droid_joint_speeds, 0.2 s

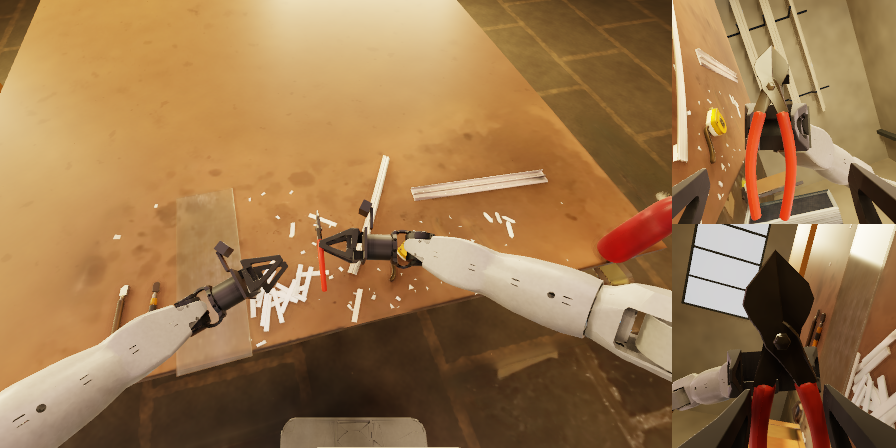R joints -41 -35 82 78 -108 -23 40, 504 85 154, 4 100 0, 28 -1 -96, 44. L joints 7 57 -52 -91 110 10 49, 460 183 153, 51 -85 13, -31 -4 95, 86. Torso joints -177. Base. Head 0 58. Camera 159 63 810, 52 0 -85, 0 -100 0

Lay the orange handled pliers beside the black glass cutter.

[0.13, 0.14, -0.24, 0.00, 0.12, -0.03, -0.06, 1.00, 0.00, -0.15, 0.01, -0.05, -0.04, -0.01, -0.20, 0.03, 0.000, 0.000, 0.000, 0.00, 0.00, 0.00]
